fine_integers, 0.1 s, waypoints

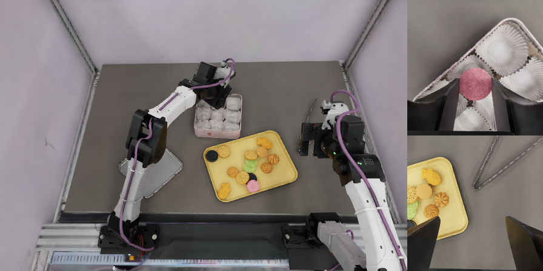R 245 -300 196, 75 1 -66, 1 -100 0, 87. L 519 -6 61, 48 -50 -72, -72 -70 0, 43. Camera -159 13 965, 49 4 -87, 1 -100 -4
24509,-29954,19644,-28559,-172,-12912,8660,51858,-573,6057,24618,-10388,9938,4276

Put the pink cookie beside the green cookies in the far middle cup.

24467,-29954,19625,-28581,-239,-12938,8660,52332,-666,5382,24596,-10385,10071,0
